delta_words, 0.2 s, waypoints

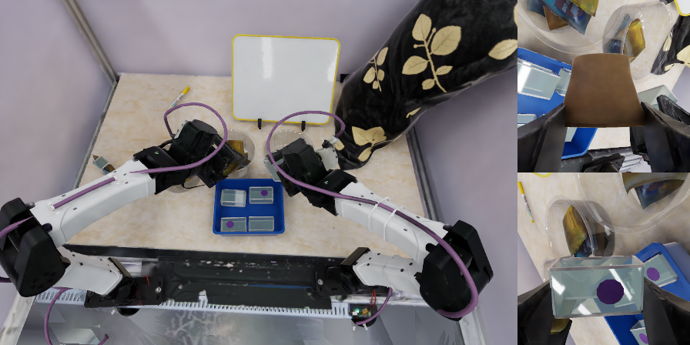R 51 713 415, -18 65 74, 47 72 -51, 75. L -79 690 408, 33 72 61, 63 -65 43, 68. Camera 864, 0 87 49, 100 0 0

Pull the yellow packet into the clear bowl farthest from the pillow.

R left 7 down 20 near 19 tipnear 2 ccw 9 tipright 14 close 40 L left 44 up 2 away 15 tipaway 4 ccw 3 tipleft 13 close 3
